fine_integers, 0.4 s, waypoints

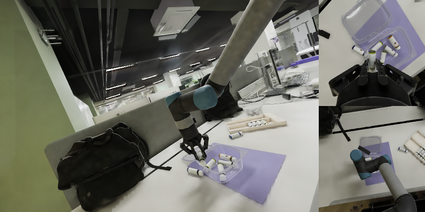R 536 247 101, 0 -8 -100, -66 -75 6, 22. Camera 148 548 404, 89 -46 -6, -45 -81 -37
53645,24688,10093,28676,-10759,410,2170

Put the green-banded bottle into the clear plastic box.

51206,21120,9887,27780,-14046,797,0
